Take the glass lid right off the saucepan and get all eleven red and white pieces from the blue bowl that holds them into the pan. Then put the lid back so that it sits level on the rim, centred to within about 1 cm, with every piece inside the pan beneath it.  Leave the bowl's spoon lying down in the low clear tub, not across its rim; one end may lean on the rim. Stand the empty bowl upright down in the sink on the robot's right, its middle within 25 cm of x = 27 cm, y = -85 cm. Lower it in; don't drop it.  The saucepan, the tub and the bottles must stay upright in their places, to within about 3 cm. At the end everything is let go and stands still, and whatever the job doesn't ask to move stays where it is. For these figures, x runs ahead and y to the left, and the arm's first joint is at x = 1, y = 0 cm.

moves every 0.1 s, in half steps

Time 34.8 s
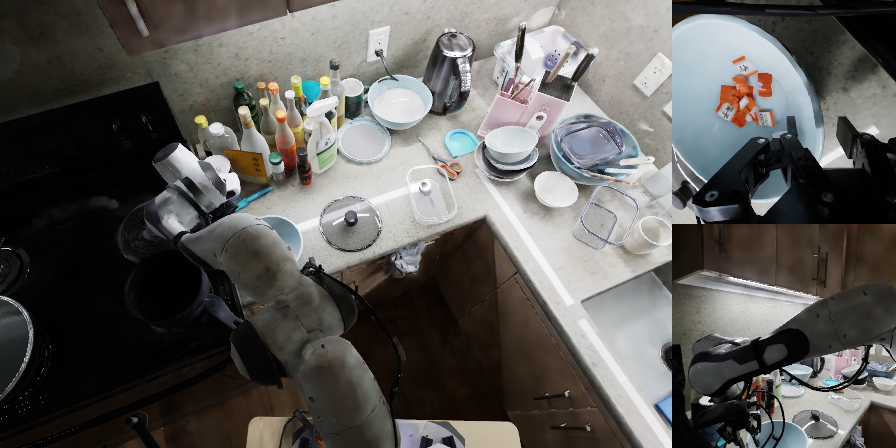C563 R436753366533593483417537542039e482663283

R503496499
R501496498
hold
hold
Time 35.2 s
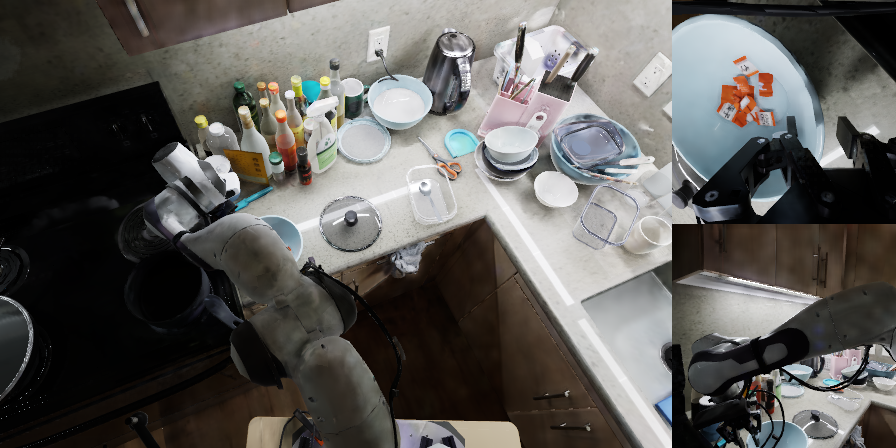C563 R435752366533593483417538541039e482663283

hold
hold
hold
R502500501500500500462
R502500501500500500461
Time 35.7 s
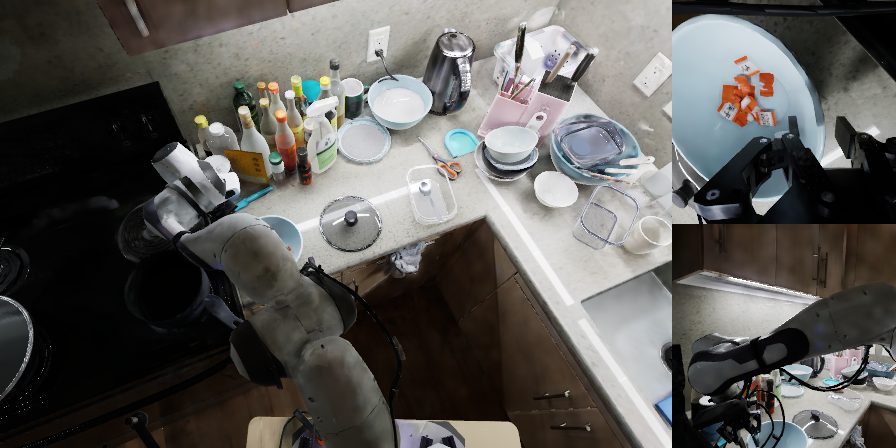C563 R436752366534593483417538541031e482663283

R502500501500500500464
R500500500500500500473
R500500500500500500483
R500500500500500500492
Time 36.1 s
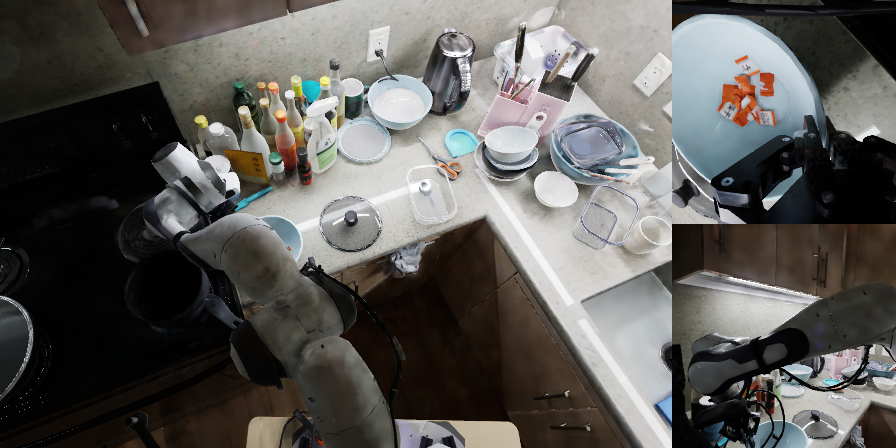C563 R436752366534593483417538541006e482663283

R500500500500500500494
R500500500500500500494
R500472500502498501494
R501446498
R498398487501480503494
R498356473501466503494
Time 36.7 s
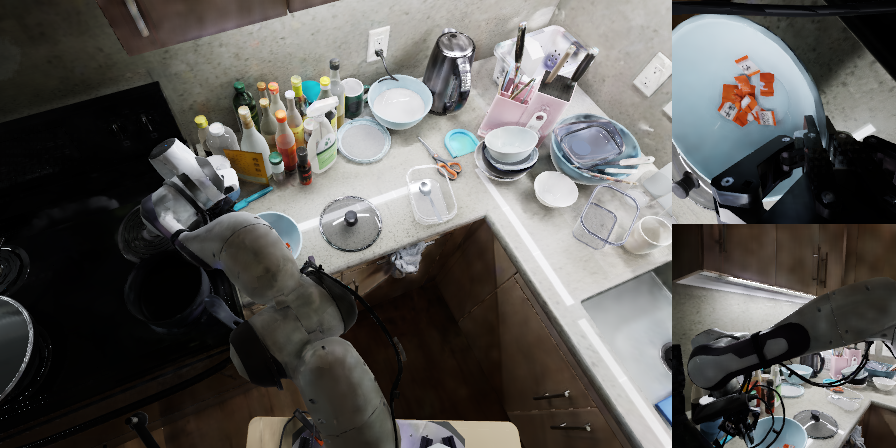C563 R435747367533593485415536538006e483659282

R497330456500450504494
R503322438500442504494
R501326423500438507494
R500338416499436509494
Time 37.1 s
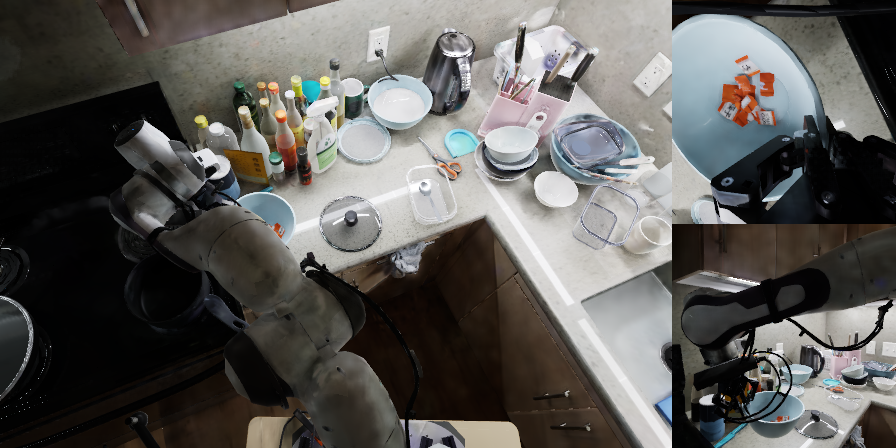C563 R431721363532595494406533512006e486643275

R480356406501436517494
R461370399500438523494
R432398385498446534494
R408418375494454541494
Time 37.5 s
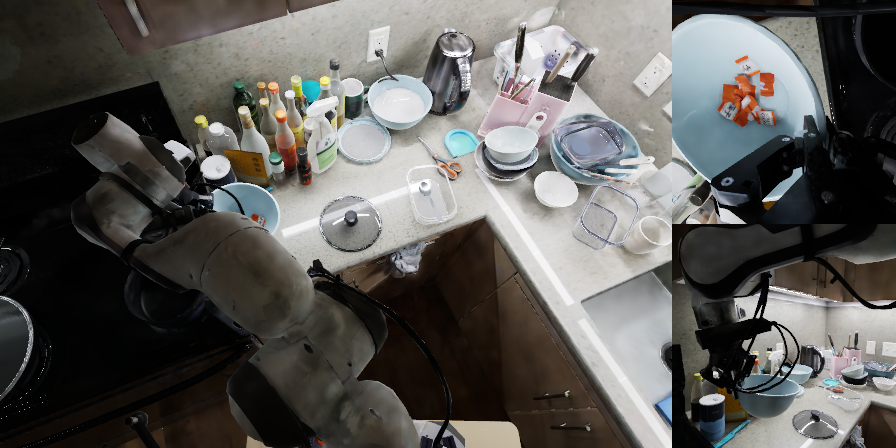C563 R421701351521598501404521483006e492627264

R391438372491460546494
R384448375488464549494
R379454381486470553494
R375456386485474554494
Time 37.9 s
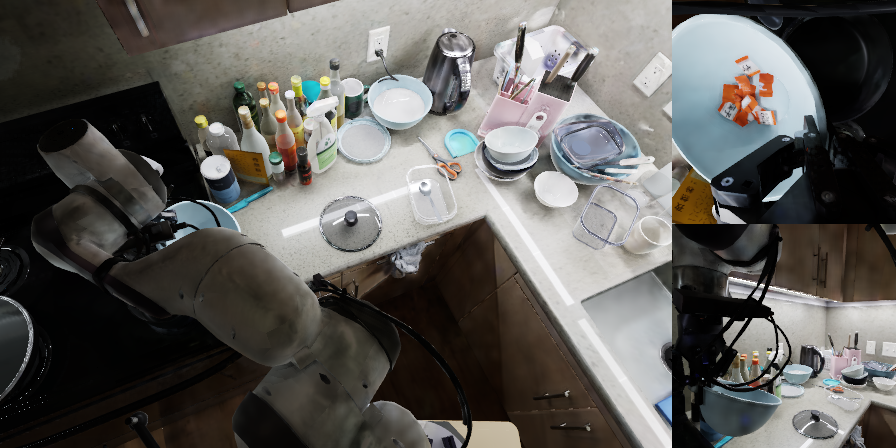C563 R401693333497600495407495464006e495620258

R380460398483482558494
R385464408481488561494
R400470426478494562494
R413476439477500561494
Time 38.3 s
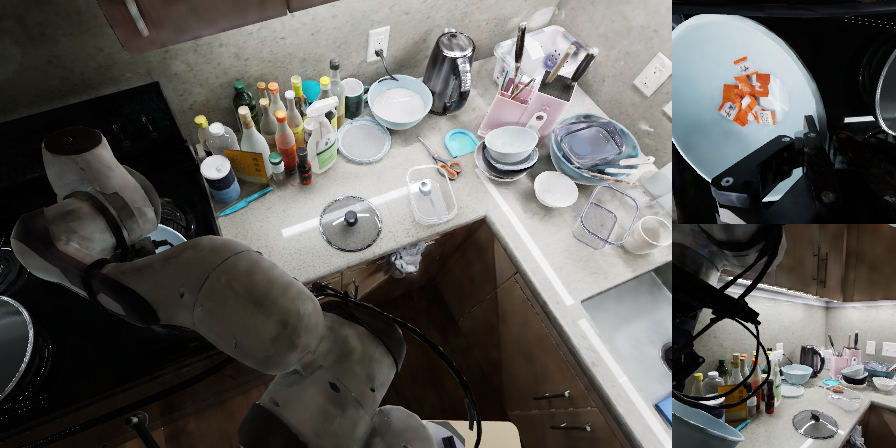C563 R381687320468593481417463459006e497618256

R436482456477504561494
R450484467475506560494
R479490480475506560494
R502492492476508558494
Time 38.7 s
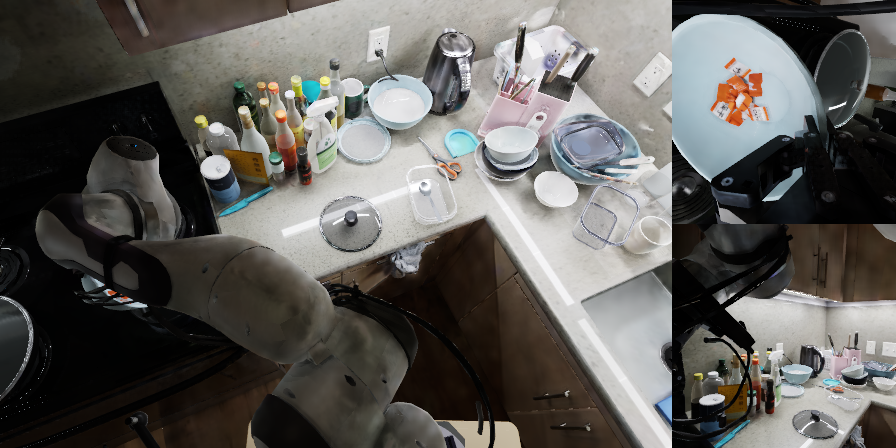C563 R372684315441574468434433466006e501618258

R526496507476508558494
R544498516474510557494
R561500523474510557494
R569502526473508556494
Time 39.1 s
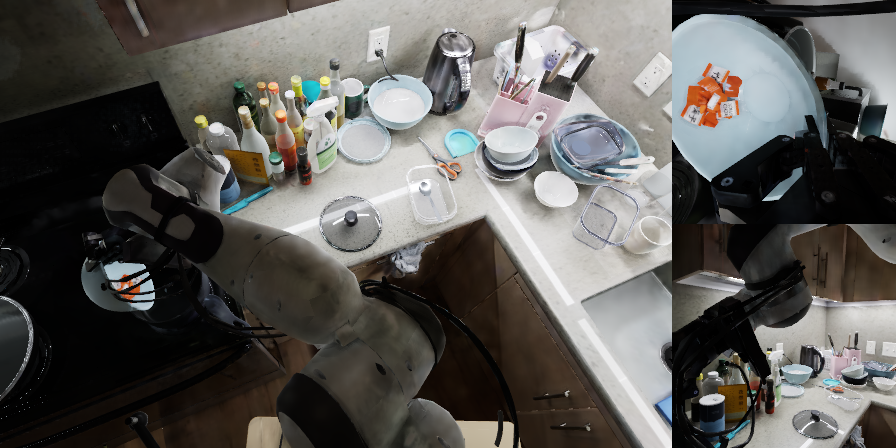C563 R377683318422548460457412478006e509618261

R576506526472506558494
R579508528470506557494
R581510529469504558494
R581510529469504558494
